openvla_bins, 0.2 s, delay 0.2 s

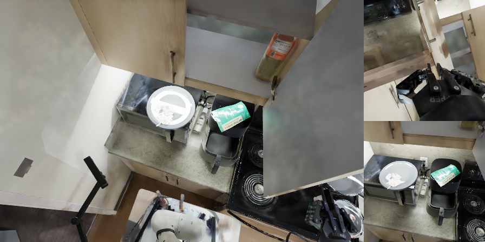R 369 189 569, 13 -79 60, -93 -31 -21, 23. Camera 1474, 0 -42 -91

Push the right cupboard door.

114 121 129 127 132 126 0
